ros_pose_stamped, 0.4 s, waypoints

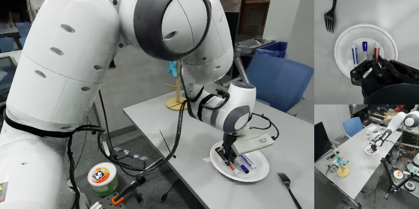R 582 -12 25, 0 -1 -100, -96 28 -1, 17. Camera 82 -313 622, 44 74 -51, 84 -54 -6
pose: {position: {x: 0.5825, y: -0.0119, z: 0.0248}, orientation: {x: 0.599, y: -0.801, z: 0.006, w: 0.001}}
gripper: {position: 0.0169}

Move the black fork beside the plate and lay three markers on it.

pose: {position: {x: 0.5850, y: -0.0102, z: 0.0215}, orientation: {x: 0.602, y: -0.799, z: 0.001, w: 0.001}}
gripper: {position: 0.0004}
